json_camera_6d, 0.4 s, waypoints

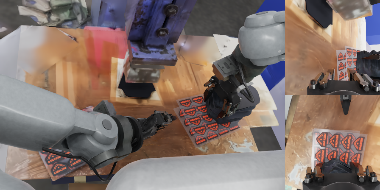R 196 37 835, -12 50 86, -49 -78 39, 61. L 74 71 802, 58 -6 82, 66 -56 -51, 32. Camera 714, 24 -54 -81
{"right": {"position": [0.196, 0.037, 0.835], "rotation": [-0.865, 0.371, -0.337, -0.486, -0.784, 0.386], "gripper": 0.061}, "left": {"position": [0.074, 0.071, 0.802], "rotation": [-0.482, -0.830, 0.282, 0.660, -0.555, -0.506], "gripper": 0.032}}

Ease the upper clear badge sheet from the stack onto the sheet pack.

{"right": {"position": [0.201, 0.038, 0.840], "rotation": [-0.868, 0.374, -0.328, -0.484, -0.785, 0.386], "gripper": 0.060}, "left": {"position": [0.085, 0.071, 0.813], "rotation": [-0.491, -0.823, 0.285, 0.648, -0.564, -0.512], "gripper": 0.031}}
